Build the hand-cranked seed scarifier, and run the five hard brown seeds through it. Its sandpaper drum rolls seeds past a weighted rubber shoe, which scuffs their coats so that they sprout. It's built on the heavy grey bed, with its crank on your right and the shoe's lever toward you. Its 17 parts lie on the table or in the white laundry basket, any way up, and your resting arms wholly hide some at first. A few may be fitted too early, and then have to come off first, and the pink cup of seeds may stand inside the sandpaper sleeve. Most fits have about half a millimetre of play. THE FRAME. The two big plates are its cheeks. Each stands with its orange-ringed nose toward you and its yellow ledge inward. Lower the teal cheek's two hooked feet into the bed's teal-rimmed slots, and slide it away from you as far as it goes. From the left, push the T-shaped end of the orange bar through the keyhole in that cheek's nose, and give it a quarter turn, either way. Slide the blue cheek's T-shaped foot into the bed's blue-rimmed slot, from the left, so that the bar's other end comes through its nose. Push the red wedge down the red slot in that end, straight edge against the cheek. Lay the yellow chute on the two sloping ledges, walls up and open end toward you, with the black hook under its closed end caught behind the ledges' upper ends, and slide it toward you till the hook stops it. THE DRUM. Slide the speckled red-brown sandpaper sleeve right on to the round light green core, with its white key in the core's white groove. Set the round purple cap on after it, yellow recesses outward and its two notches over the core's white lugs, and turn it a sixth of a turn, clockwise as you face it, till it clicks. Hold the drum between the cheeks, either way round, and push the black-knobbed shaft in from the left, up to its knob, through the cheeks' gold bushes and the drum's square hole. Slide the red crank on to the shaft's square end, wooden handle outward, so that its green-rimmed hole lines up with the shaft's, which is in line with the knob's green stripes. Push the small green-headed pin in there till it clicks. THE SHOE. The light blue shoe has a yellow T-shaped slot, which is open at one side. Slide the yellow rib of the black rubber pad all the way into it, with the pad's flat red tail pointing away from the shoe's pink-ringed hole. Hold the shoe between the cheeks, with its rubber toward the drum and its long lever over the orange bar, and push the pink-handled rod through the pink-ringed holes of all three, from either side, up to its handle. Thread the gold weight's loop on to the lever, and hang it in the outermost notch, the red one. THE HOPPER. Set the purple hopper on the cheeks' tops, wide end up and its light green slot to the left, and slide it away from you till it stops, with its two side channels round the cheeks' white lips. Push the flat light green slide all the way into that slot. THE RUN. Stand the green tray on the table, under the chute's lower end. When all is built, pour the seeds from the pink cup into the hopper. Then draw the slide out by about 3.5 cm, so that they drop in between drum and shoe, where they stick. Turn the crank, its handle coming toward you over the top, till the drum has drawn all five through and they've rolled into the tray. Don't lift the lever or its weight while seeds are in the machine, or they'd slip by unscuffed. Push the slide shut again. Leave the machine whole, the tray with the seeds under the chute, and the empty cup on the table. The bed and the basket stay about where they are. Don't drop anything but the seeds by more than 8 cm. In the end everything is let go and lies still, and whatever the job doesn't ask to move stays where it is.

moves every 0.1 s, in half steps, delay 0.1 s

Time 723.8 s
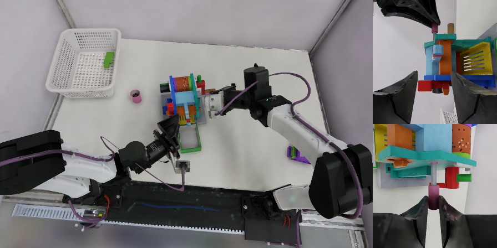C562 R521663368422549538488428569015 L497665340577503564501600495049

R483500497497498503490
R480500497
R480500497
R483500497
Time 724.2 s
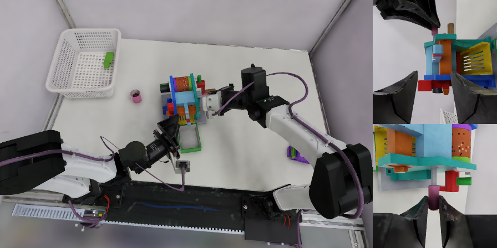C562 R519663368422549538488428569015 L497665340577503564501600495049

R487500498
R492500500
R493500499
R493500499
